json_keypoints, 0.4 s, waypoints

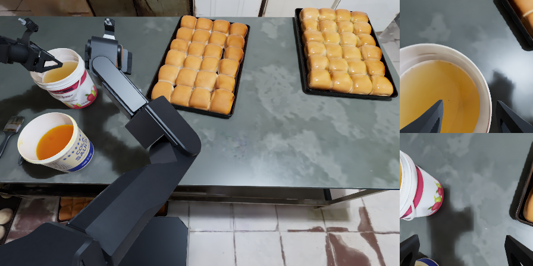R 576 -82 256, 51 35 -79, 13 -94 -33, 81. L 606 126 239, 49 -41 -77, -62 -79 3, 49. Camera 78 -391 754, 45 2 -89, 3 -100 -1
{"right": {"points": [514.8, -123.5, 350.7, 569.3, -34.6, 272.8, 582.8, -128.7, 239.9]}, "left": {"points": [547.9, 175.5, 331.7, 585.3, 99.1, 240.4, 627.6, 153.2, 238.3]}}

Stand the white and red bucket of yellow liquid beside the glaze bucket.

{"right": {"points": [557.5, -25.4, 342.6, 612.6, 63.2, 265.2, 614.7, -28.5, 226.0]}, "left": {"points": [576.1, 260.7, 342.8, 619.2, 183.1, 254.8, 635.9, 247.7, 233.7]}}
